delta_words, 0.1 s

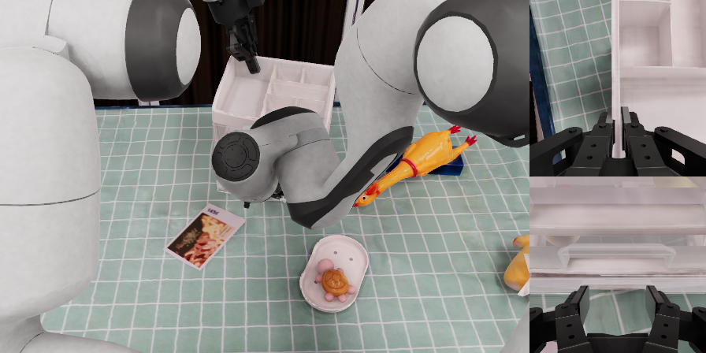R 5 747 673, 12 83 55, 98 0 -21, 50. L -18 568 858, 33 94 -8, -22 0 -98, 5. Camera 795, 1 72 69, 100 -1 0

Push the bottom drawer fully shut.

R up 1 away 8 tipaway 0 L tipaway 0 close 5
